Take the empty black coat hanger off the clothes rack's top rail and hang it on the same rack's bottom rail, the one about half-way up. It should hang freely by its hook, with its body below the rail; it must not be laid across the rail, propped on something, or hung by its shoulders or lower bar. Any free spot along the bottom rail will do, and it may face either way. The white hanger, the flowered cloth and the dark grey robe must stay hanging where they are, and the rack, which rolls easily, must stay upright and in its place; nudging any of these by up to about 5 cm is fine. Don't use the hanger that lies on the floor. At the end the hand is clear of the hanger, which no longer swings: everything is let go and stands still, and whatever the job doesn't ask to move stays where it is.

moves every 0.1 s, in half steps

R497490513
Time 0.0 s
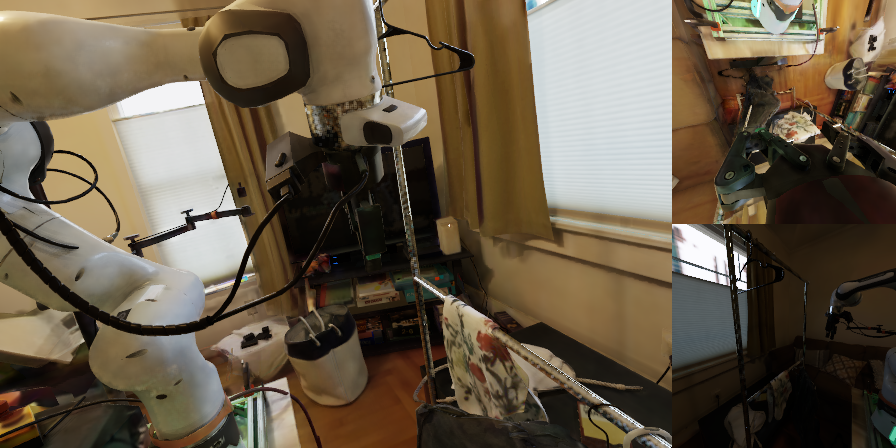C513 R503542368498595530490470595089e385478358

R494478528497500497500
R489456556495498494500
R485436580495500491500
R477410607494500489500
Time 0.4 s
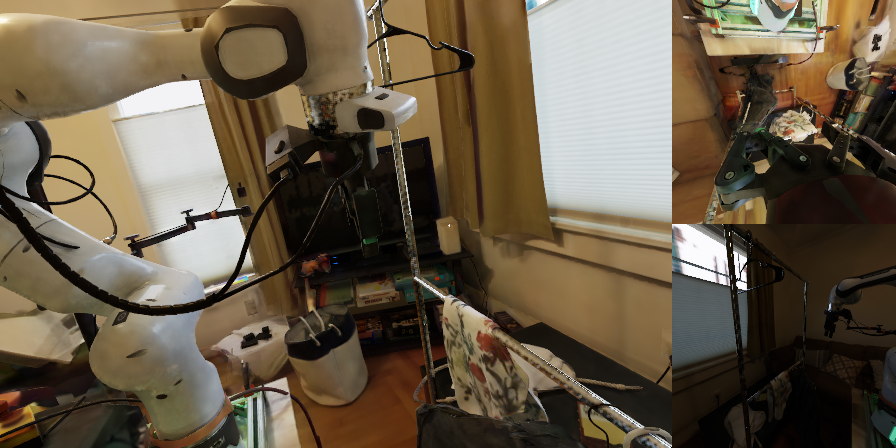C513 R503537375501596527488474596089e383479358

R470396624494500489500
R462386633493500488500
R461384636493500488500
R461384636493500488500
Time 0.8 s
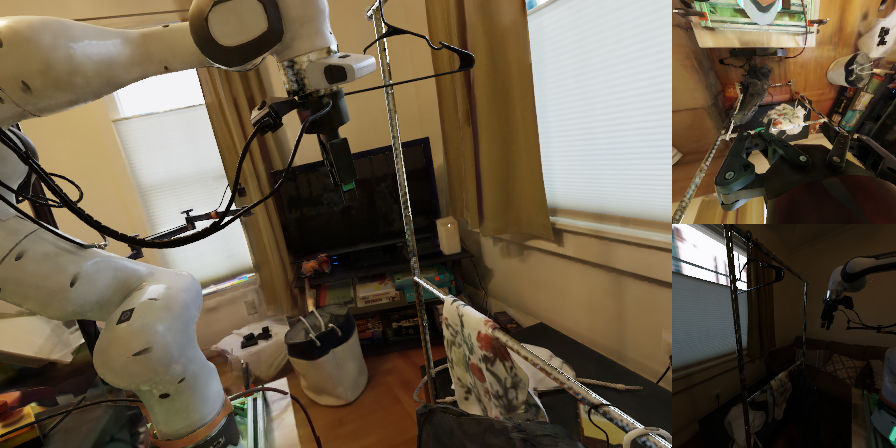C513 R500521395509597522484479597089e379481359

R463386634492500491500
R464388633492500491500
R467388633492500491500
R471388635491500492500
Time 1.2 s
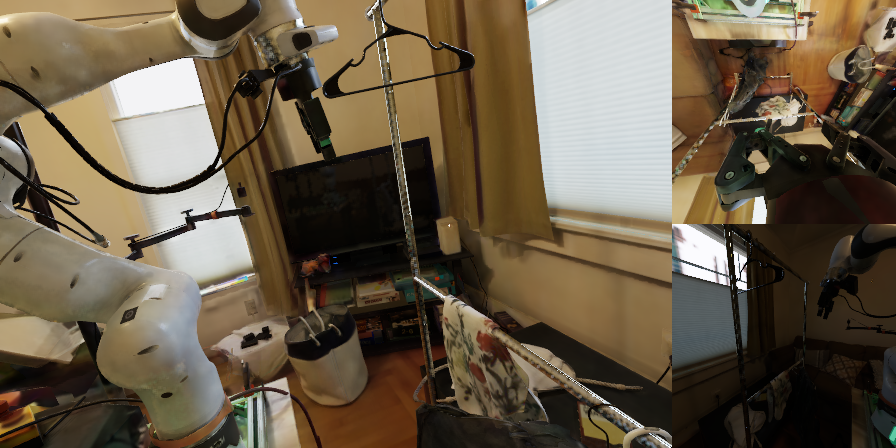C513 R495507412516597519482484597089e378481361

R474388635492502494500
R477388638492502494500
R480388639491502495500
R480388639491502495500
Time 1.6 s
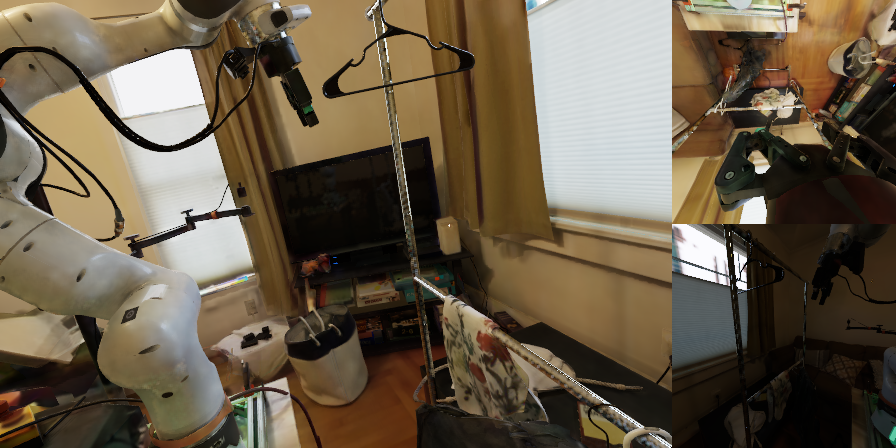C513 R489489436524596515480490598089e385478366

R483388636489502493500
R487386630489502493500
R492386626488504492500
R496396612489504493500
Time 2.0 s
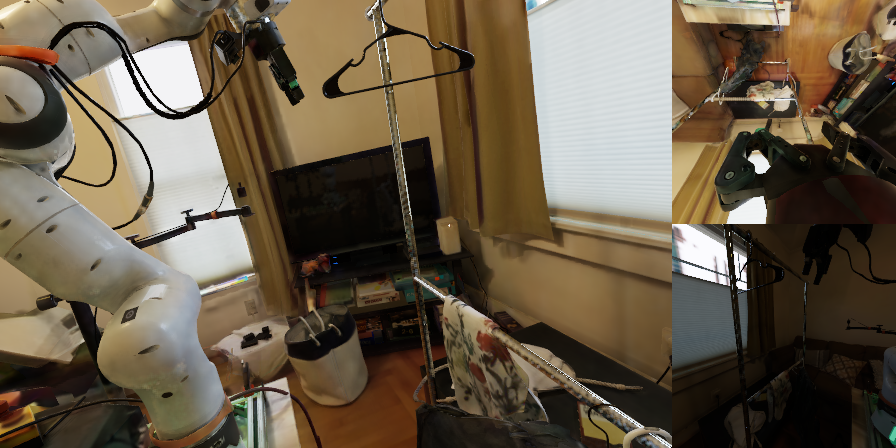C513 R485476454530595511479495598089e395473373

R502404600492504496500
R508422576494504499500
R513436557
R517456530
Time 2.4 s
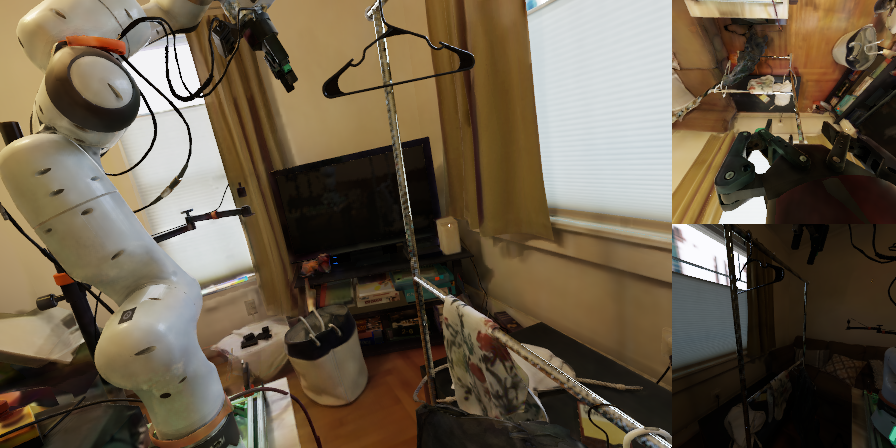C513 R482464469535593506479502598089e411471382

R516472513502504506500
R514484499502504506500
R509490492
R505494491
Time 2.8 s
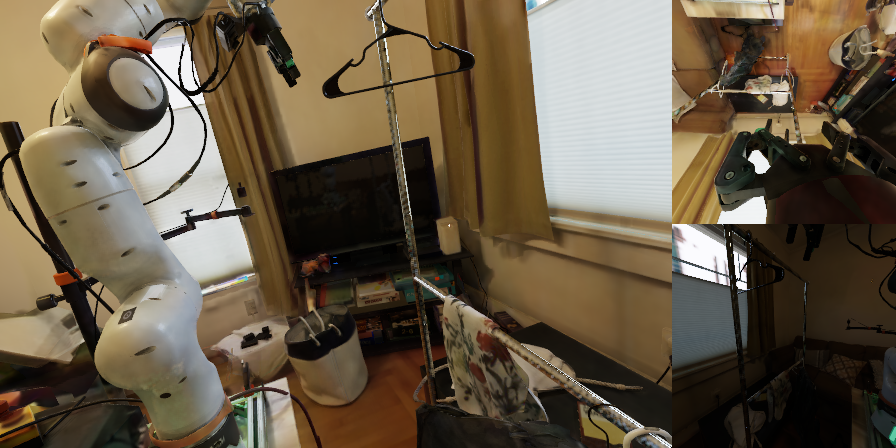C513 R484462471533594507479500598089e418471385

R502496490
R504498492
R503500495
R503500497
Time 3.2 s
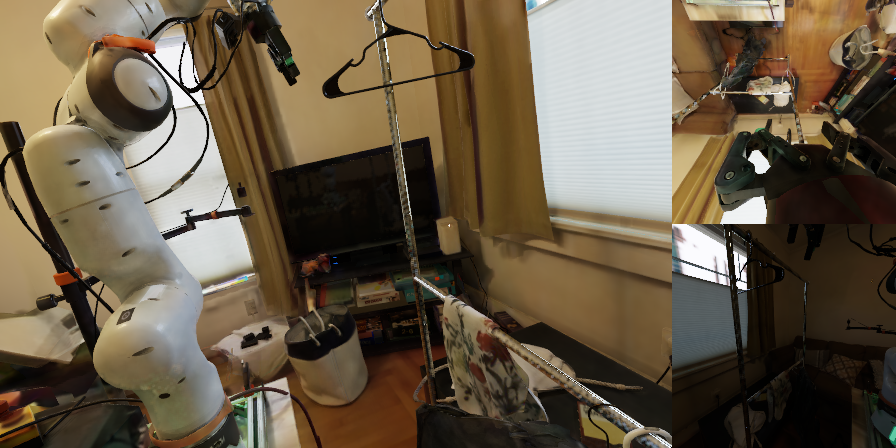C513 R484461469533594506481500598089e419471386

hold
hold
hold
hold
hold
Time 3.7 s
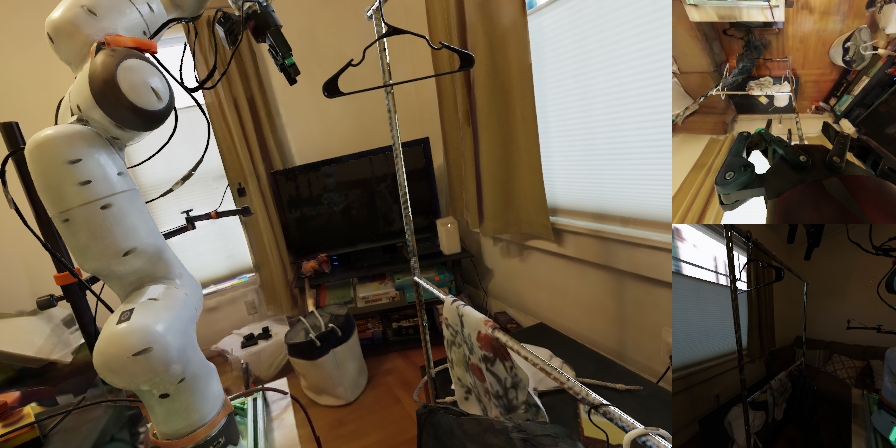C513 R484461470533594506481500598089e419471386

R514506501500500500487
R531514503500500503487
R558524507499500508466
R579534510497498513476
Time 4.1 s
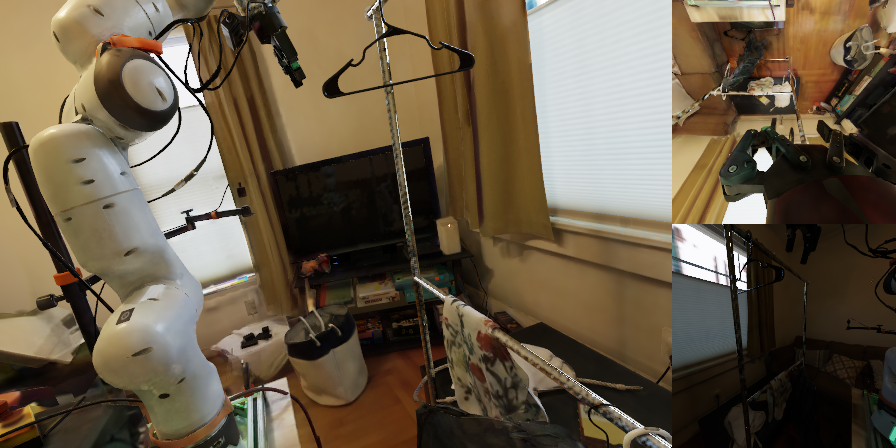C513 R488463469531595505482501598070e422471386

R588538516499498514460
R588538518500496516469
R566532518500496513460
R545524517500494510460
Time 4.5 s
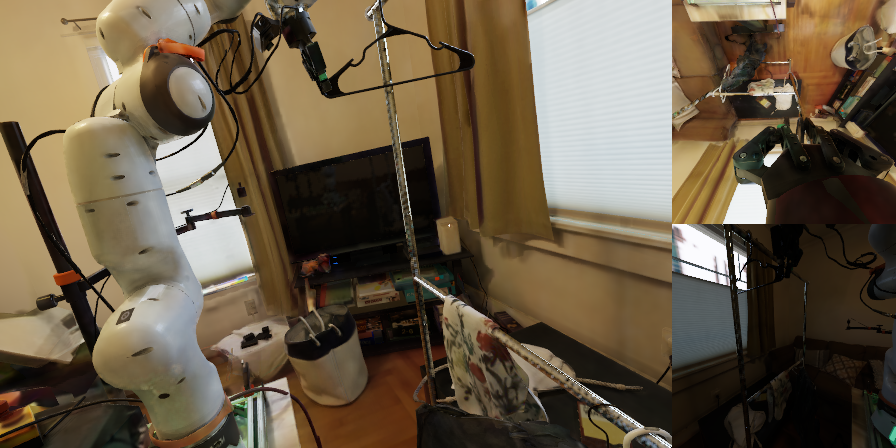C513 R501469470526596503483501599034e432473389

R520512515499494506467
R501504514500494503477
R492498512500494500488
R488498510500494500495
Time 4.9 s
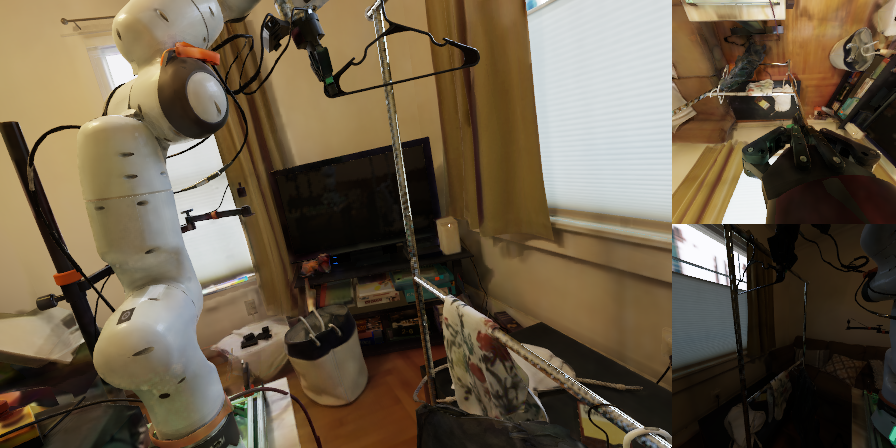C513 R504470471523597504483500598006e436474391

R491500508500494500495
R491500508500496500495
R494502505
R497502503
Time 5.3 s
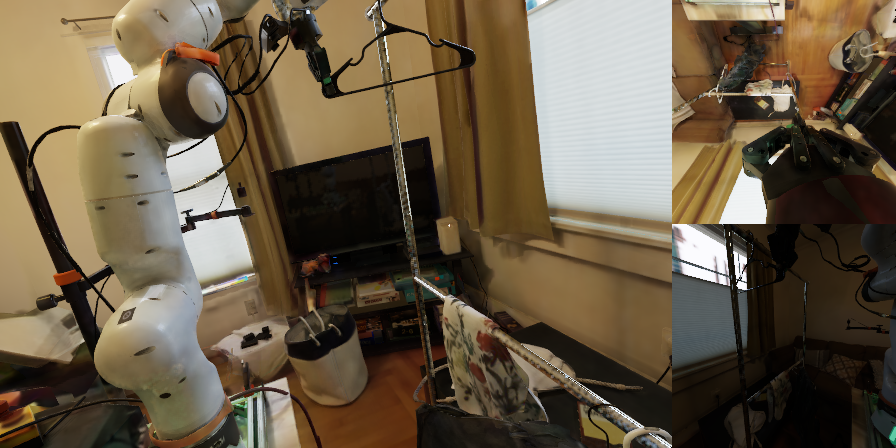C513 R503470472523597505481500598006e436474391

R507490499499498496495
R517480499501496492495
R517466496503496485495
R513456494505494481495
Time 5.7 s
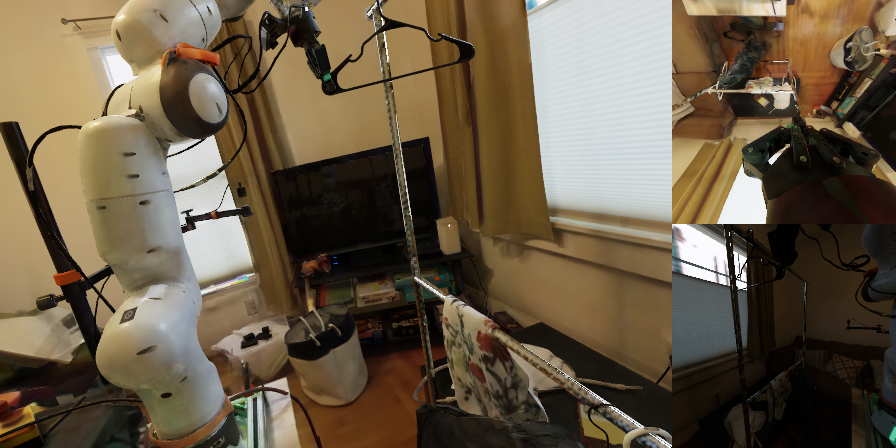C513 R503468472526596505481500598006e436474391

R485468489503494482495
R456480482501496486495
R433496475500498490495
R426508470498500491495
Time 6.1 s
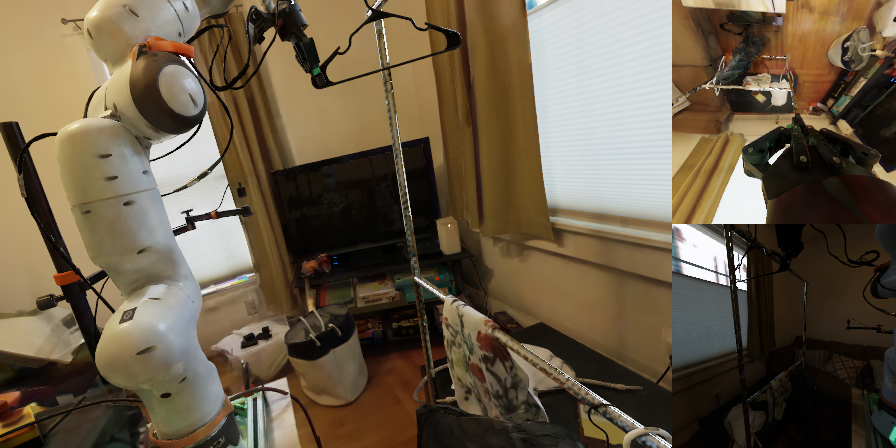C513 R496463471530595508477499597006e428472388

R441514469498502491495
R456520472499502493495
R482520478498502494495
R500518484
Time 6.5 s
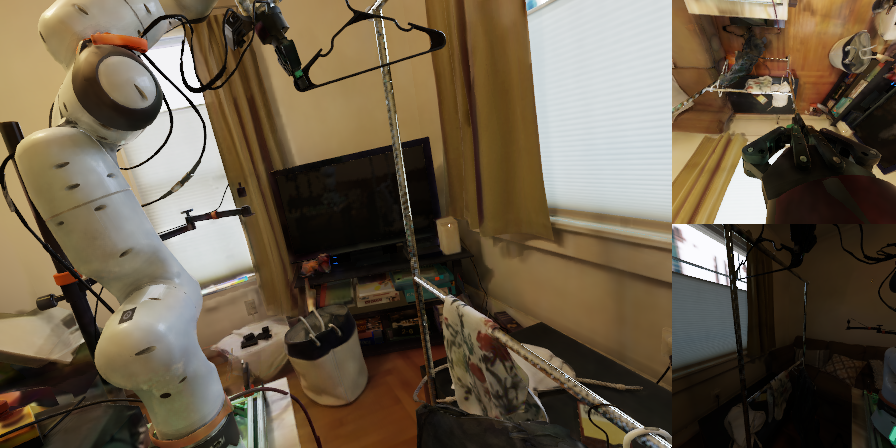C513 R487464468532595507477500597006e417471384

R512516493
R514514499
R514510501
R511508501
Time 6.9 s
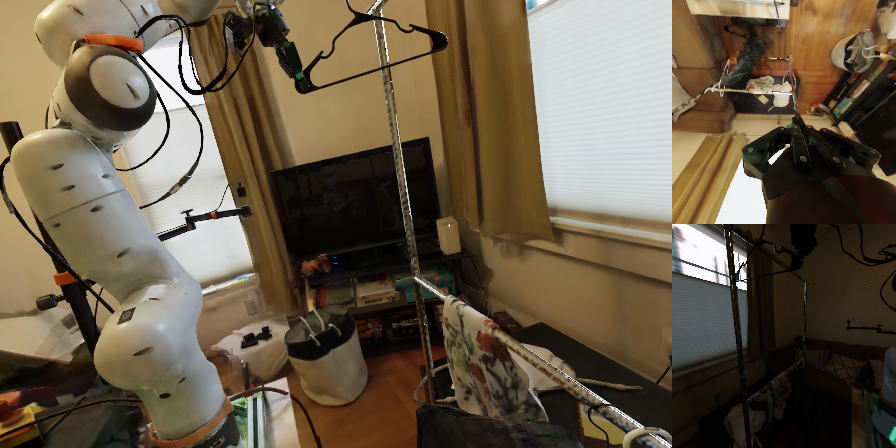C513 R488465467532595507477501597006e415471383

R507504499
R503502497
hold
hold
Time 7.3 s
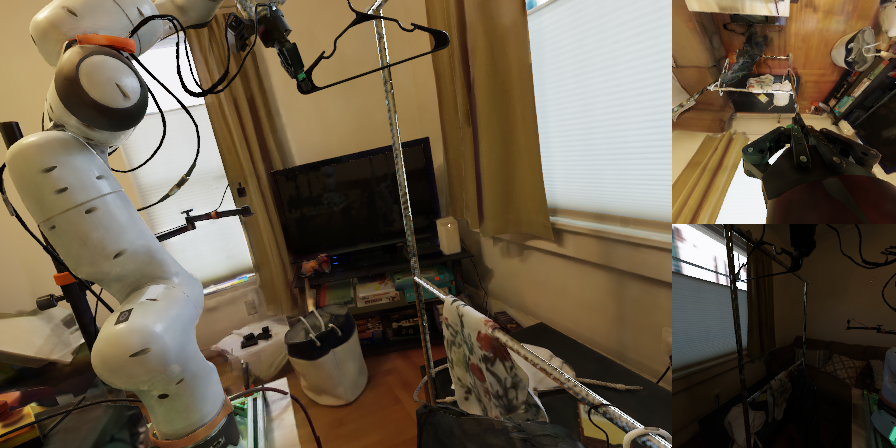C513 R489466467533594507477501597006e414471383

hold
hold
hold
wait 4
R496516501501500507495
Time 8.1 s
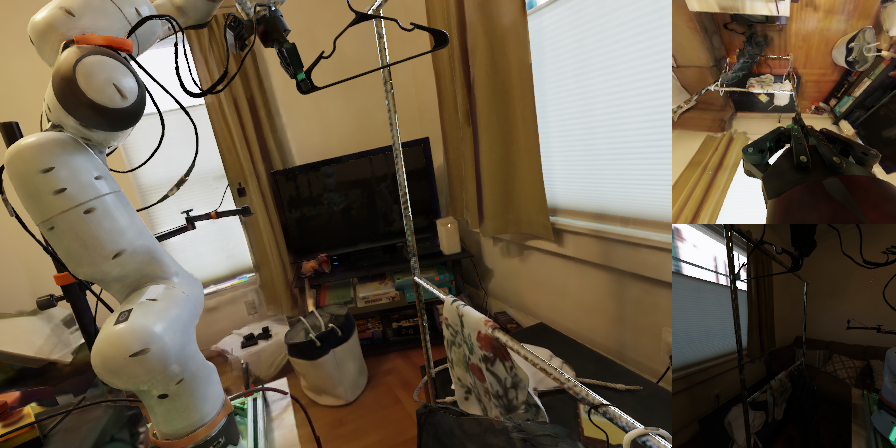C513 R489466467533594507477501597006e413471383

R490534498499500514495
R480568491495500525495
R473596483491500533495
R459630472486500546495
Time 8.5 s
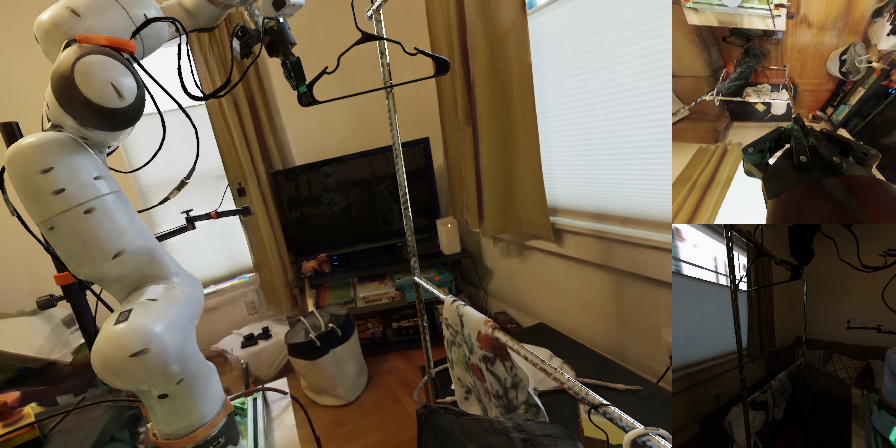C513 R487475467521598507476499597006e414471382

R448652465484500552495
R439666460481500559495
R434672458480500561495
R429676458480498561495
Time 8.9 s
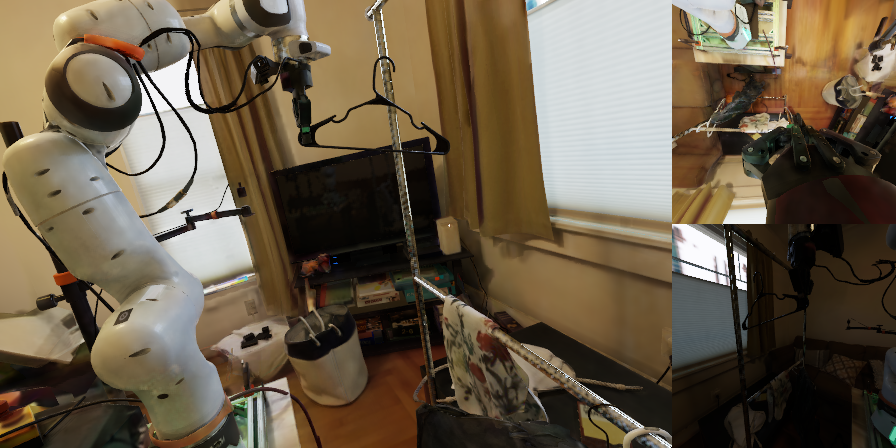C513 R481499464491600500477498597006e414470381

R424678459481498559495
R419678461482498554495
R418676464484498547495
R416672468488498536495
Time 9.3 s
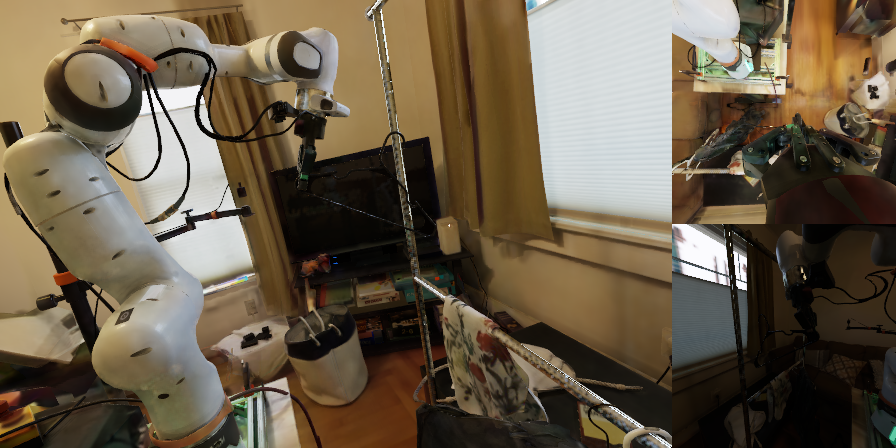C513 R472526459464593492476499597006e414470381

R417670472490498526495
R416666473493498514495
R412660472495498504495
R415658472498498494495
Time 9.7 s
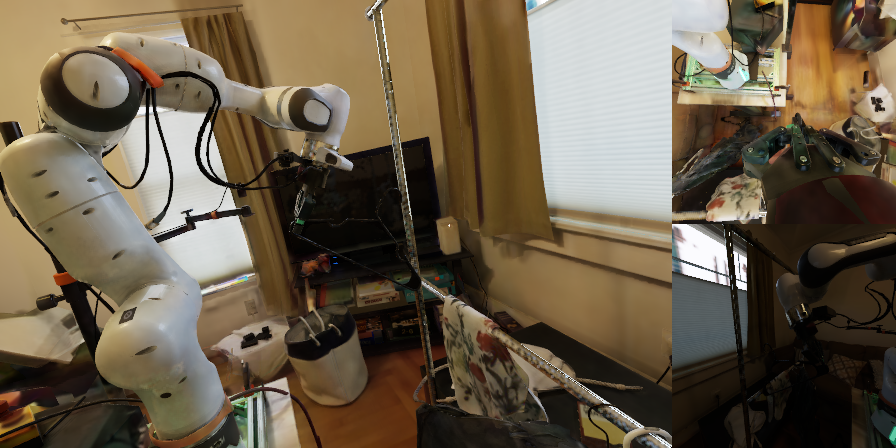C513 R463551457454588490476498597006e412470380

R419656471500498484495
R436658475502498477495
R452658480501498473495
R476656483501498470495
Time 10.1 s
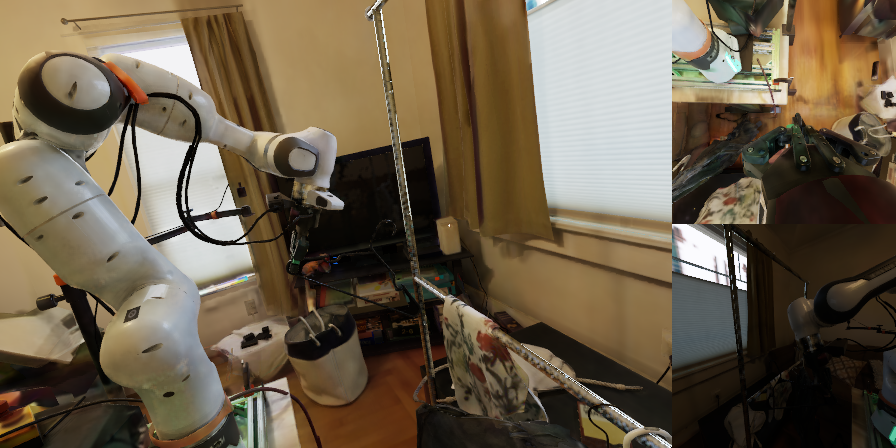C513 R457576455461592492477498597006e406471379

R494654489503496469495
R512648498505496468495
R522644505505496468495
R531638513504494471495
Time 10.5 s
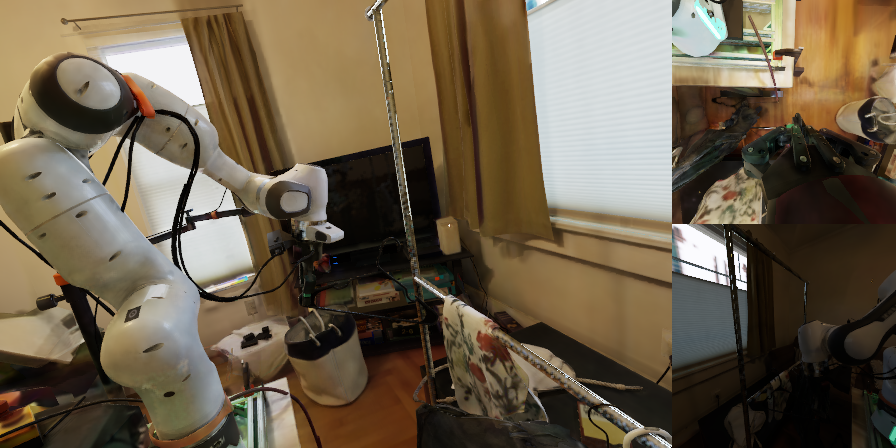C513 R462598454478598497478498597006e408471381

R542636517501494470495
R548636520501496470495
R549638527503498472495
R544640534505498475495
